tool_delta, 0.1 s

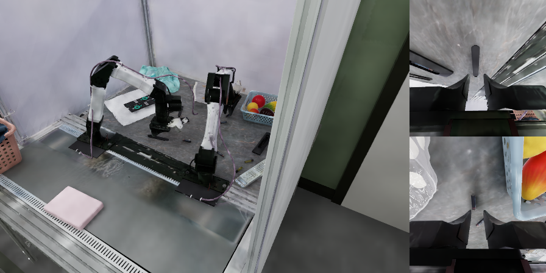R 131 865 1267, 25 95 21, 74 -4 -67, 30. L -246 861 1080, -4 100 0, -27 -2 -96, 38. Camera 902, 0 64 77, 100 0 0

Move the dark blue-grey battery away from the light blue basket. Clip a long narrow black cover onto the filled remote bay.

R517492489506506499501 L516497494502505502499
